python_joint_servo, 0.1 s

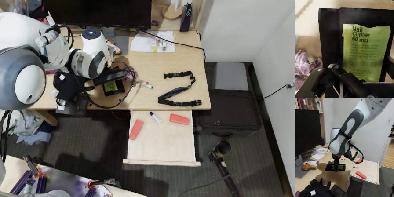R joints 3 34 -3 -117 2 152 -35, 590 2 74, 0 -1 -100, -57 82 0, 67. Camera 136 -326 928, 43 11 -89, 25 -97 0
arm.servo_j([0.056, 0.588, -0.050, -2.046, 0.042, 2.656, -0.614])
arm.gripper.move(0.067)

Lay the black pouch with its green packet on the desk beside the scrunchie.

arm.servo_j([0.079, 0.673, -0.051, -1.966, 0.067, 2.658, -0.551])
arm.gripper.move(0.028)
